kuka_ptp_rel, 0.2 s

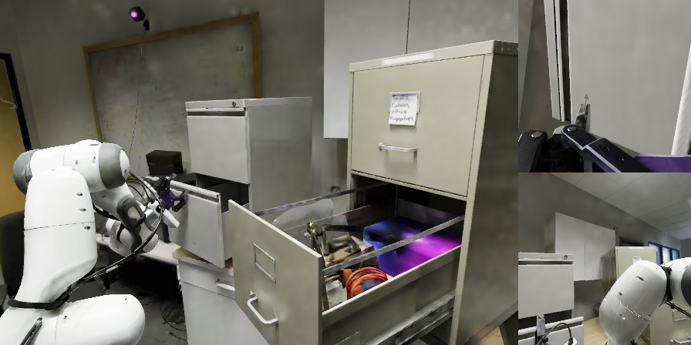R joints 50 22 -5 -121 -136 82 60, 616 349 371, 82 -13 55, 54 -10 -83, 83. Camera -190 -546 674, 81 53 -23, 54 -84 -4

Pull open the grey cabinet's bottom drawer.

PTP_REL {A1 1.75, A2 -2.07, A3 1.84, A4 -3.39, A5 2.30, A6 -2.74, A7 -0.74}
